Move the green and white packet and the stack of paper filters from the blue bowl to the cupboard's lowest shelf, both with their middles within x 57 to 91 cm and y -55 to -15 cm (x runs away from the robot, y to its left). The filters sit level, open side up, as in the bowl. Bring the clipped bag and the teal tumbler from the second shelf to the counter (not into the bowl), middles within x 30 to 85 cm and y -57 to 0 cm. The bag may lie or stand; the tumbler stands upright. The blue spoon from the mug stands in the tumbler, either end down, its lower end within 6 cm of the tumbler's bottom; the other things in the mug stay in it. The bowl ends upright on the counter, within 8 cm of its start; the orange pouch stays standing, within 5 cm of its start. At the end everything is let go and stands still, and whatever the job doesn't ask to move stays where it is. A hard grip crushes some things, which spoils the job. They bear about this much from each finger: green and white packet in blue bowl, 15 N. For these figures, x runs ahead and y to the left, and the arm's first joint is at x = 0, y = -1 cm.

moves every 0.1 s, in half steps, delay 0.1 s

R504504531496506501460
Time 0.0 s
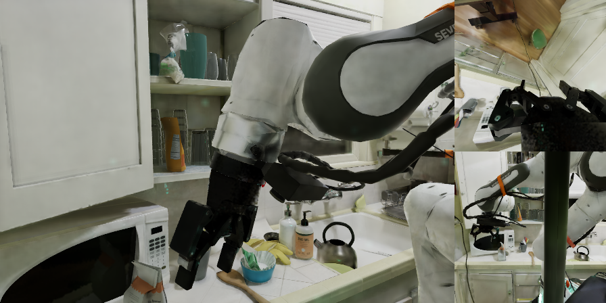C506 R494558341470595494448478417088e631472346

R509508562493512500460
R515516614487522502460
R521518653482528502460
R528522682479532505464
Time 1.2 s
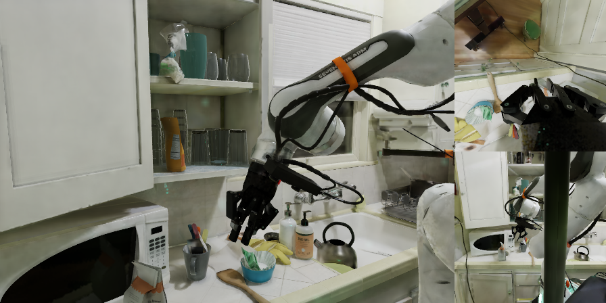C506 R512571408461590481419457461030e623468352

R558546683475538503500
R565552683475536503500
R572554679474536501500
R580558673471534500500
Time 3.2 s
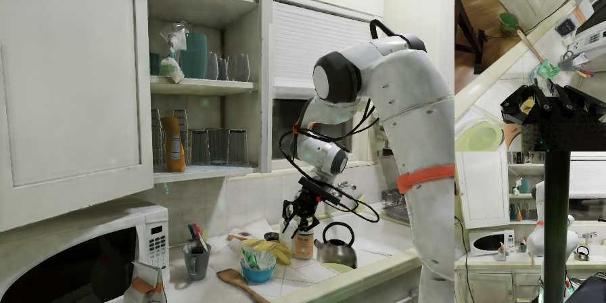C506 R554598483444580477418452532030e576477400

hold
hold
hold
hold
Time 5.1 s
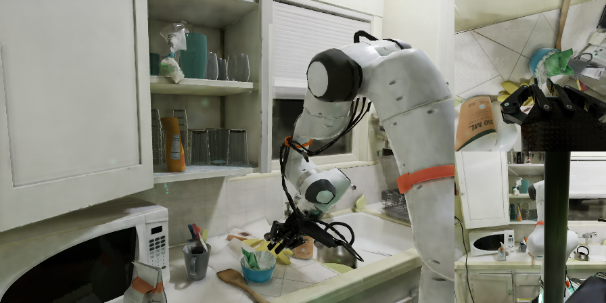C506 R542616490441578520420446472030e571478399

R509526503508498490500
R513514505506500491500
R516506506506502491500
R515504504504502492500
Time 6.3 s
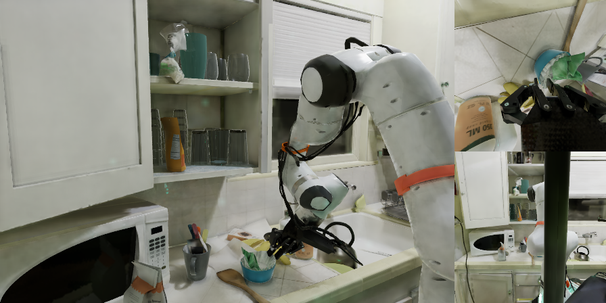C506 R543620491444579523419452468030e569480401

R499496498
R499494498
R499494498
R499494498
R499496498
hold
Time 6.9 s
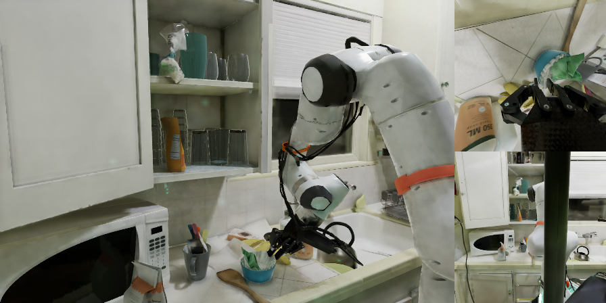C506 R543620491443579523419451468030e569480401

hold
hold
hold
hold
R500500500499500498470
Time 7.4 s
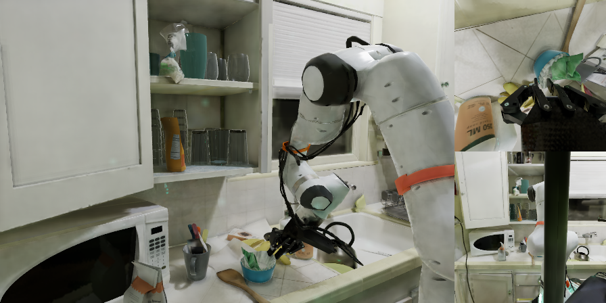C506 R543620490443579523419451468030e569480401

R500500500499500498470
R500500500499500498474
R500500500499500498483
R500500500499500498492
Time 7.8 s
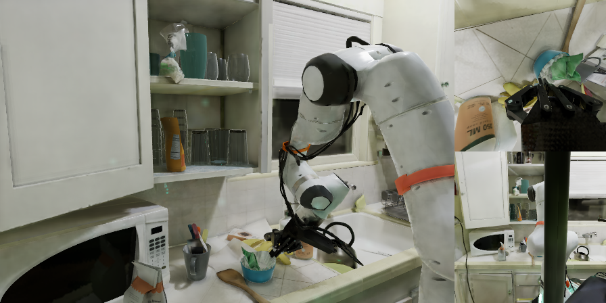C506 R543620490443579523419451468005e569480401

R500500500499500498495
R500500500500498500495
R500500500500498500495
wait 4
R500482500496500508495
R500462500492500517495
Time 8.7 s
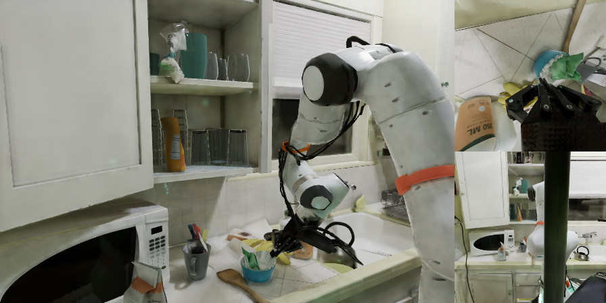C506 R543620490444579523419452468005e570480400

R499440496490500524495
R504424492489502527495
R509416484492502520495
R510416472494502516495
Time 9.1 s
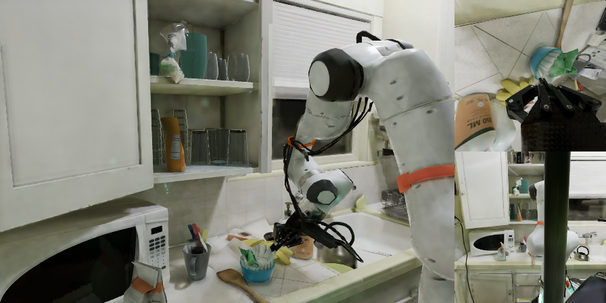C506 R544612491437575520423444469005e574477398

R502438472495502511495
R496460473494502509495
R497482478495502506495
R499496484493500505495
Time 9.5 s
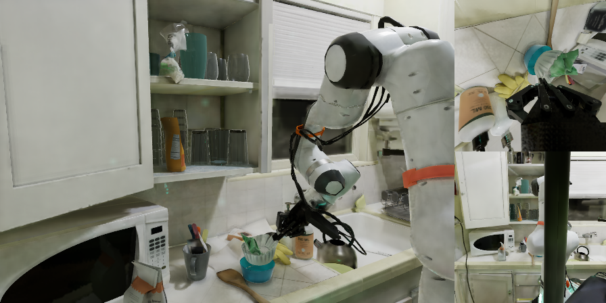C506 R544604489435573520425442469005e579473394

R499502488495500503495
R499500491495502503495
R498498494
R498498497
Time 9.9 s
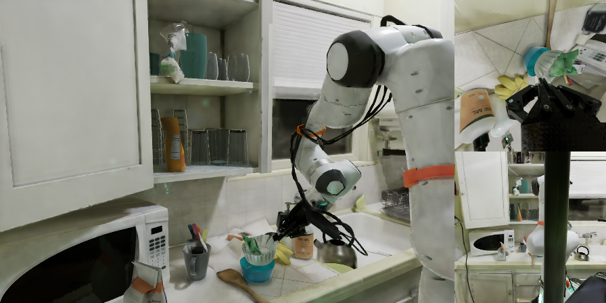C506 R544604488435573519425441470005e580472393

R496498498
R497498499
hold
hold
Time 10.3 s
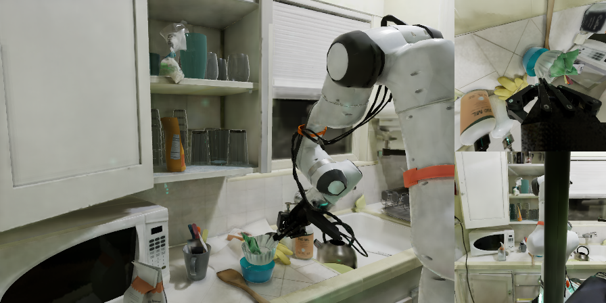C506 R544604488434573519426440471005e580472393

hold
hold
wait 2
R495472493500504500495
R489442488500508500495
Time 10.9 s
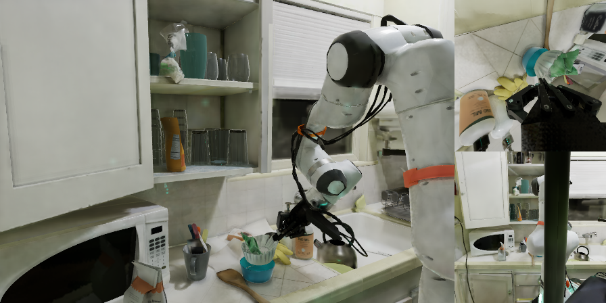C506 R544603487434573519426440471005e581471391

R482398478502514499495
R478364469502520499495
R474338459504524499495
R474326452504526502495
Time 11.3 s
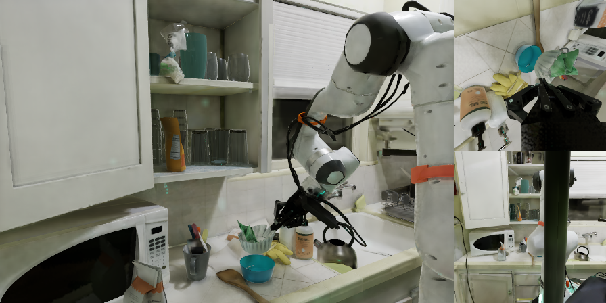C506 R541589486436574523423440478005e590467381

R475322449504526502495
R476324448504526502495
R479328449506528501495
R484332453506528501495
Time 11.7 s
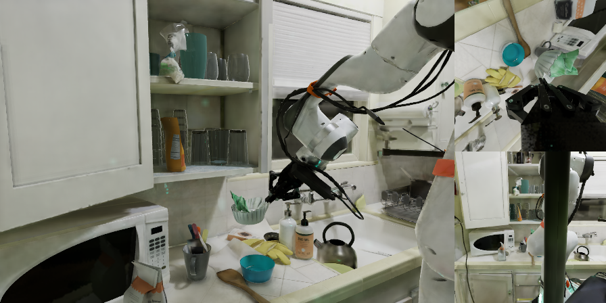C506 R535562479439573530421440487005e605464361

R487336456507530500495
R487340460506530498495
R475352478503530498496
R460362491501528497496
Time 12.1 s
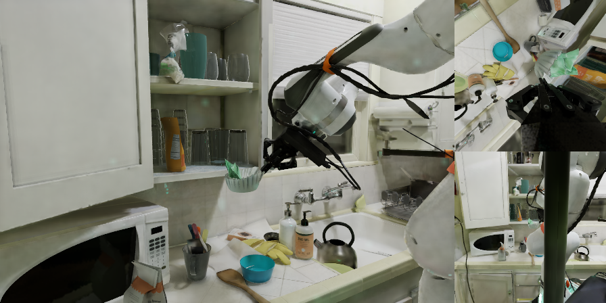C506 R530536473443572541421439497005e611466344

R437396529499524498496
R418424564498522497496
R406468596495516496496
R399500621495514496496
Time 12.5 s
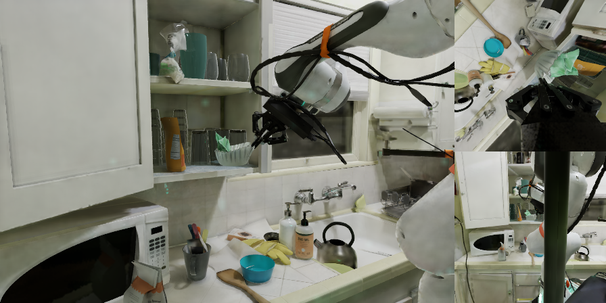C506 R523521474447571547421438504005e608467339

R397522636495512496496
R394530646498510497496
R398538638499508498496
R403540630500508500496
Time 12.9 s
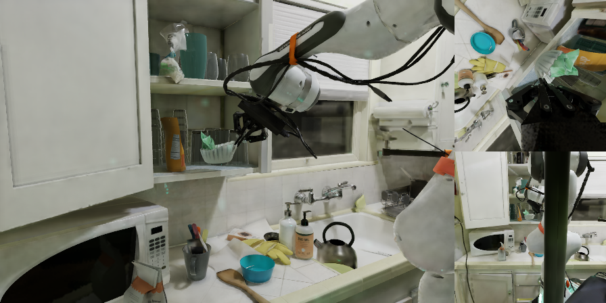C506 R508523489451573549420440510005e596464356

R423548604
R443552580
R463538555
R476522539
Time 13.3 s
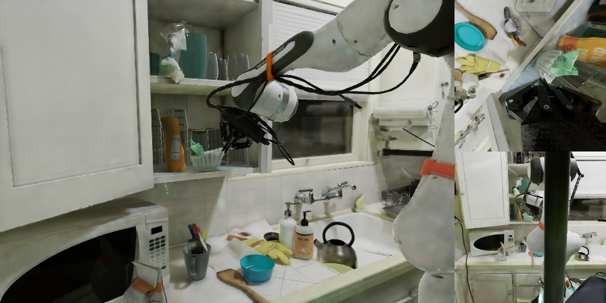C506 R501530500453573549420441512005e589464368

R480506528
R483504521
R485506520
R485508520
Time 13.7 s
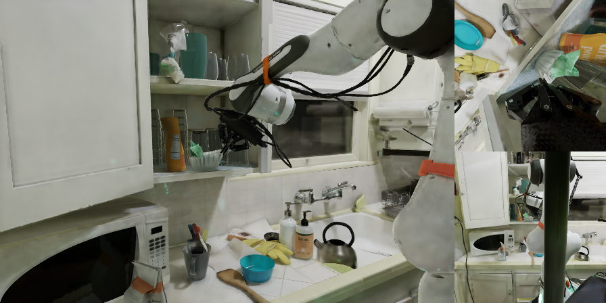C506 R500530501453573550421440512005e588465371

R488508518
R490506514
R494504509
R497504502
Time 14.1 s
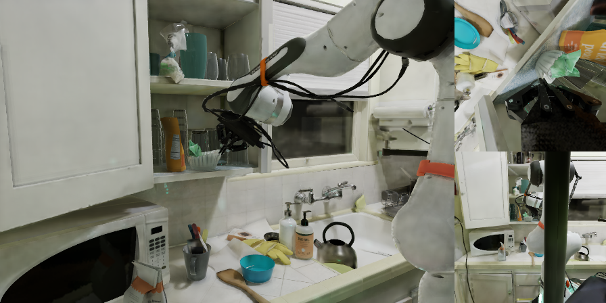C506 R498531503452572550421440512005e587465372

hold
R502504496
R502504496
R502504496
R502504496
R502504496
R502504496
R502504496
R502504496
R502504496
R502504496
R502504496
R502504496
R502504496
R502502496
R504502495500500500540
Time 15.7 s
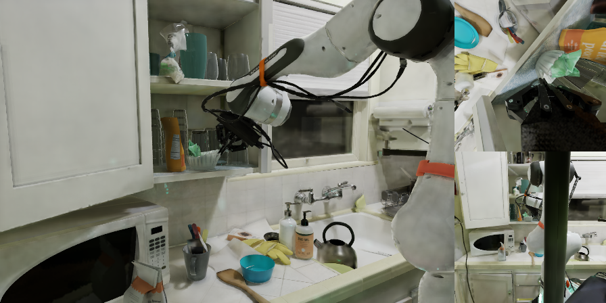C506 R498531504452572550421440512004e586465373

R503500493500500500540
R516478481500500500540
R527448469501500502540
R533410446504496499540
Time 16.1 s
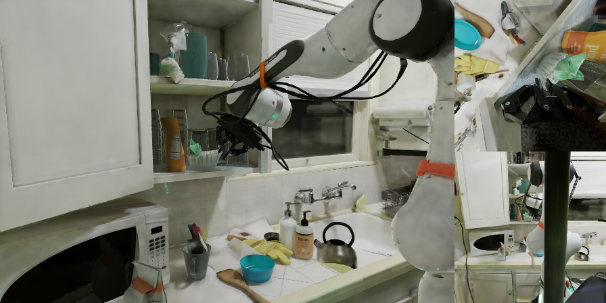C506 R499533503453573550421440512028e587465372

R540384421505494497540
R514370393514488488535
R490366373521484481527
R460374360526480475518
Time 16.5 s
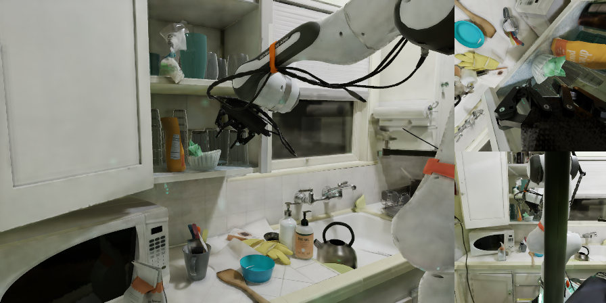C506 R500519493453572551419442506062e591464361

R443380357530478472510
R438378368533476470500
R442372380534476469500
R444354405535476466500
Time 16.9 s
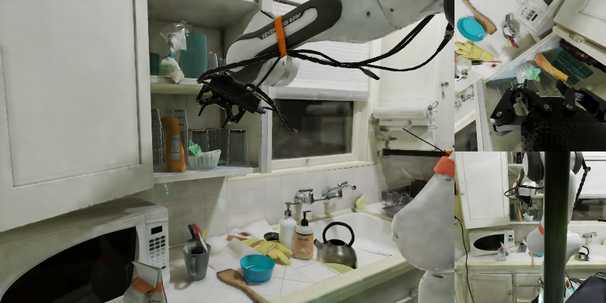C506 R489502471454569556412454486076e595464347

R443334425538476467500
R446314457538476467500
R448304480538476467500
R452300504536474468500
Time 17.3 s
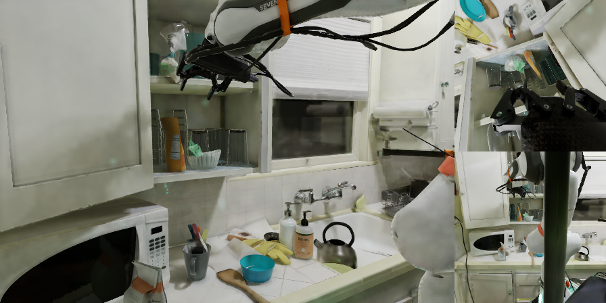C506 R479481457457565563410473466076e595465342

R451302521534474469500
R457328532528478474500
R461352534521482478500
R473398531511488485500
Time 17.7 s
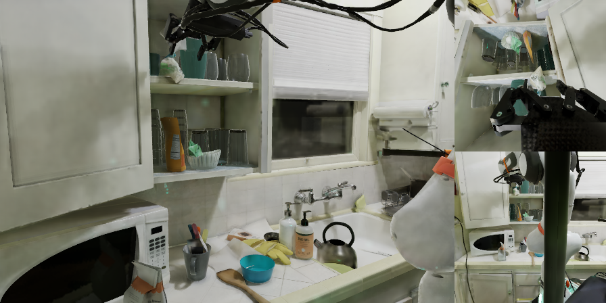C506 R473457456459560569412493453076e591464347

R484432526506492491500
R495456521504496495500
R500466514
R504470509
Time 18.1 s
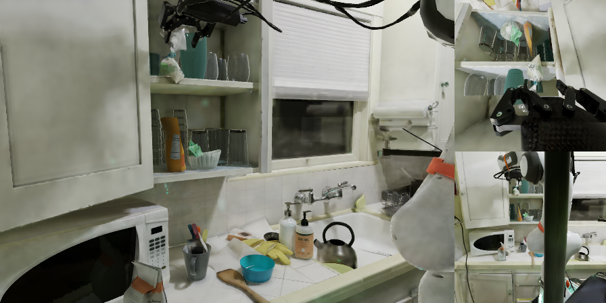C506 R470450458458559569414498450076e588464354

R506470505
R505472504
R503478505
R501488502
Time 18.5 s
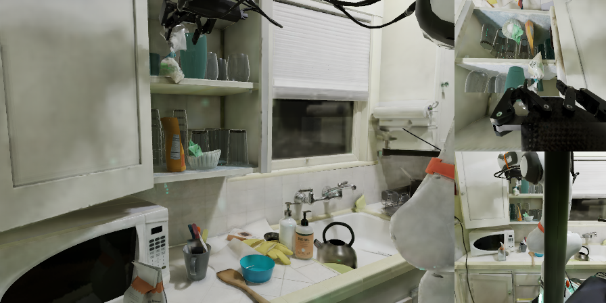C506 R471447459459559570414500449076e587464355

R498496501
hold
hold
hold
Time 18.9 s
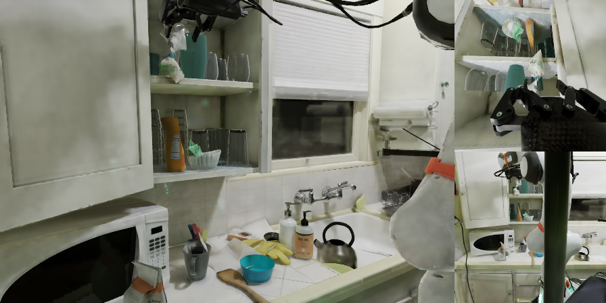C506 R470446459459559570414500449076e586464356

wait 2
R491516518
R478532539
R463554567500498500500
R448566587
R441566591499496506500
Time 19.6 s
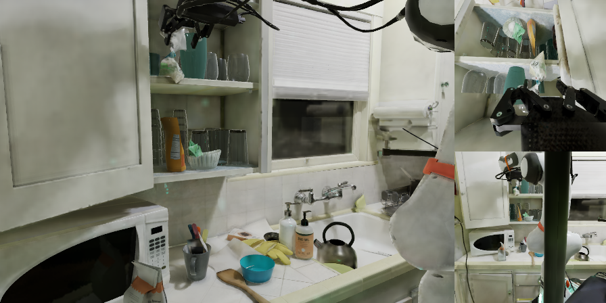C506 R469452465461560569414502449076e585464359

R438562586500496507500
R444546570501498509500
R450534554501498509500
R462516529501498509500
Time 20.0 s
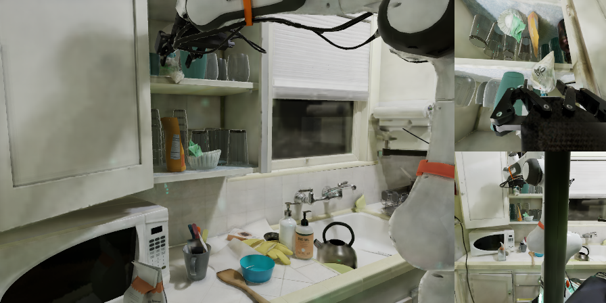C506 R462463479460561569415503448076e581465369

R472502512501498509500
R481492501501500509500
R485490496502500506500
R485492496502500506500
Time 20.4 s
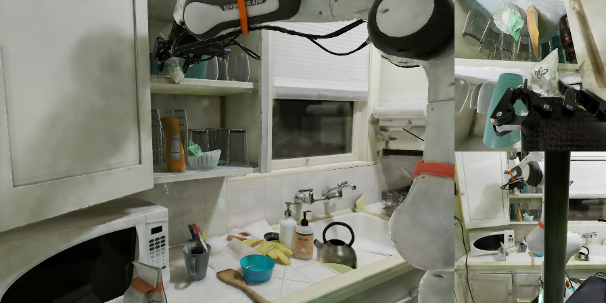C506 R460464481459560568415502448076e579466373

R485496496
R486500497
R490500500
R493502500
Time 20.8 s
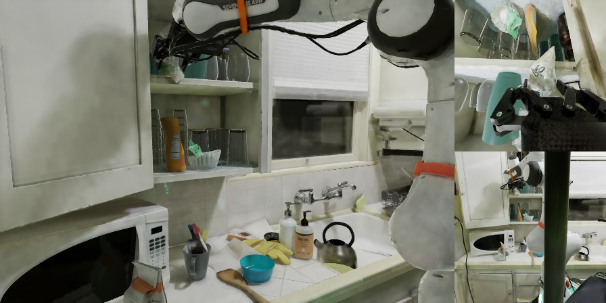C506 R459463480458559569415500448076e579466373

hold
hold
hold
hold
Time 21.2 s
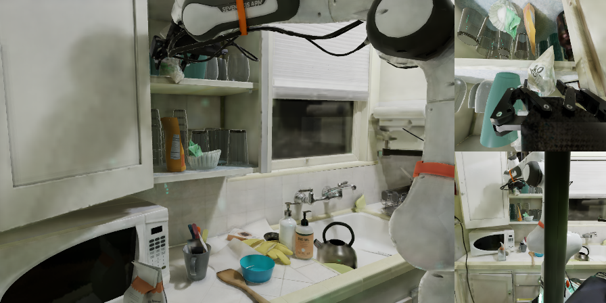C506 R458464480458559569415500448076e579466373

hold
R504500502
R504500502
R503500501
R503500501
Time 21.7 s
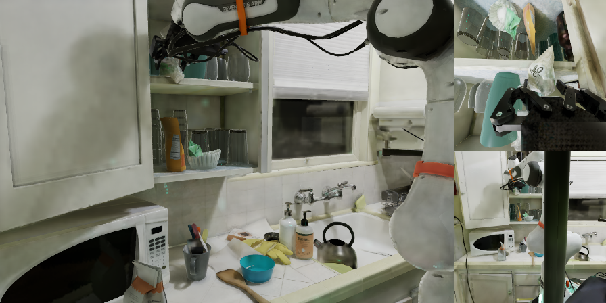C506 R458464480458559569415500448076e579466373

R502500499
hold
R502500499500500500460
R502500499500500500460
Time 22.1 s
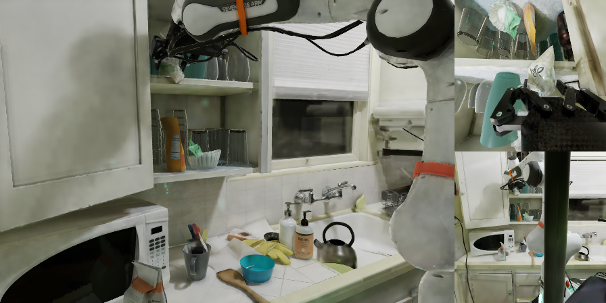C506 R458464480458559569415500448073e579466373

R502500499500500500460
R502500499500500500460
R503504498499500498460
R502504499499500498460
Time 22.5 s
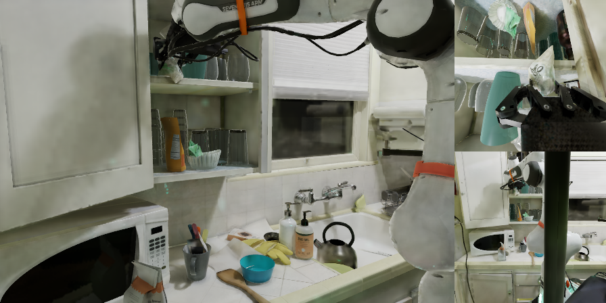C506 R458463480457558569415500448052e579466373

R502504499499500498460
R502504499499500498460
R502504499
R502504499
R502504499
R502504499
R502486496
R501466494
R501446494
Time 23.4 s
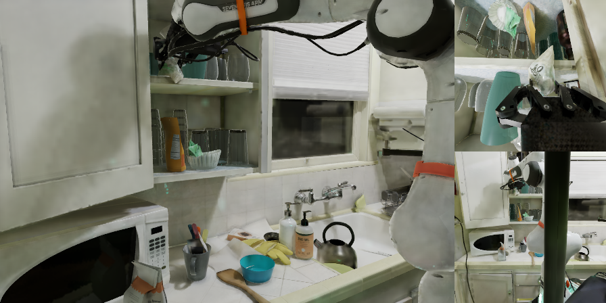C506 R458463480458559569415500448052e579466373

R497426495
R492418498
R489416502
R488438508
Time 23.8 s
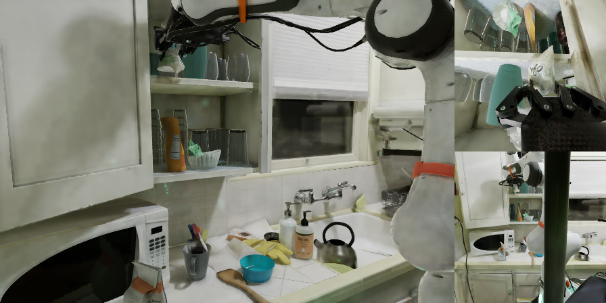C506 R460455478459560569414500449052e578467374

R486458512
R486474512
R488482511
R490482507
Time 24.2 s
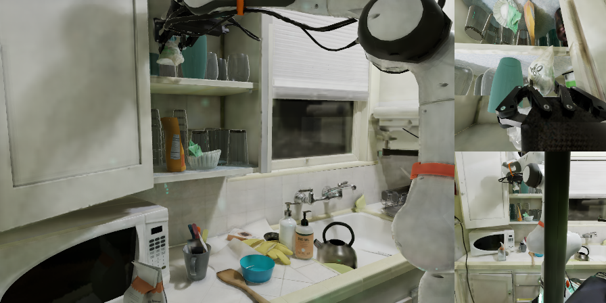C506 R459451478459560569414500449051e576468376

R492482506
R493484505
R495488503
R497494502
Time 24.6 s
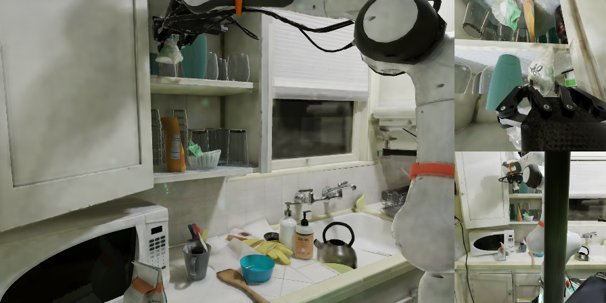C506 R458450479458559569415500448051e575468378

hold
hold
hold
hold
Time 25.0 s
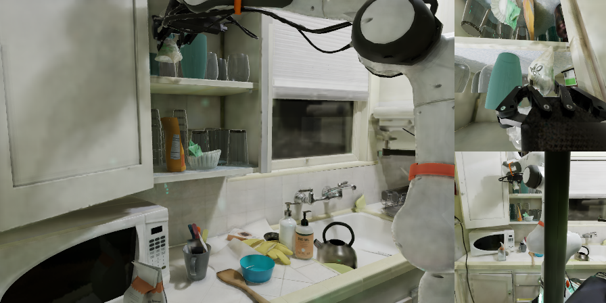C506 R458449479458559569415500447051e575468378

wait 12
R518500473
R534498447500502500490
R558500414500514500490
R578504395499526503490
R595528381498546504490
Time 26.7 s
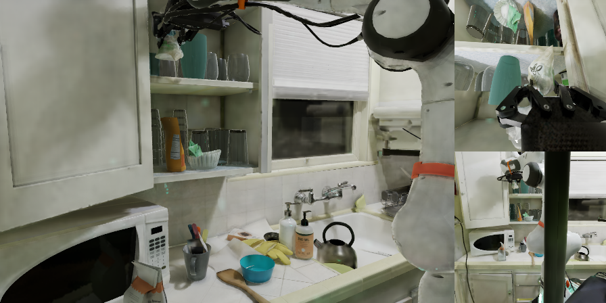C506 R460448472459559570414501449051e578467372

R606550379498562504490
R587600404501568502490
R563640430503566501490
R535676466504560502490
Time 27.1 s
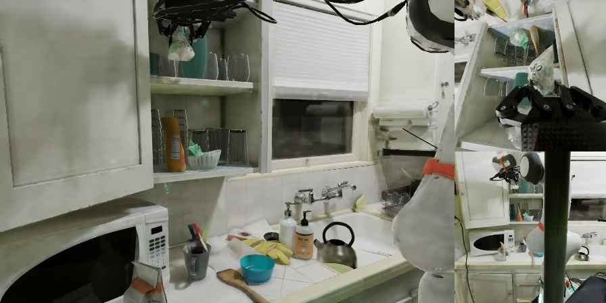C506 R473458452483560578402501478051e584464356

R518694495502554503490
R510696510502550503490
R502692513503548505490
R496688512502544506490
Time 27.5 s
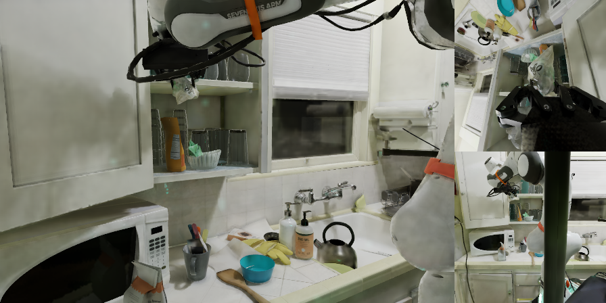C506 R475484450503559580400502502050e583465354

R491688508502540506490
R496688508499532506490
R497690507499526506490
R506690505499518506490
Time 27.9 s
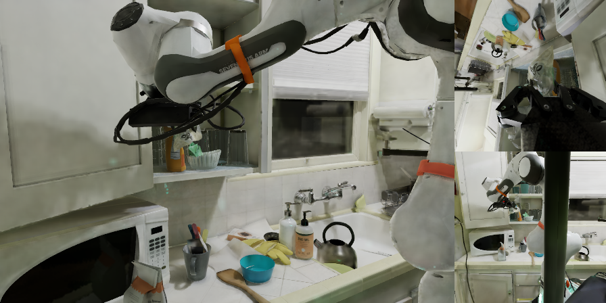C506 R475513450519558579402502522050e578466362

R512690499499512506490
R521690495501504504490
R524690496499496506490
R532690497500486507490
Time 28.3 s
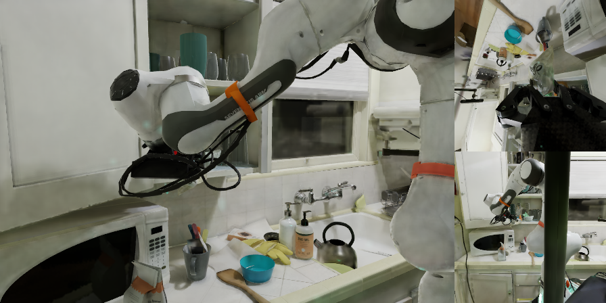C506 R479542451524558578404503528050e574467371

R540688499499480506490
R548688496499474506490
R554686494497470507490
R556688490496470508490
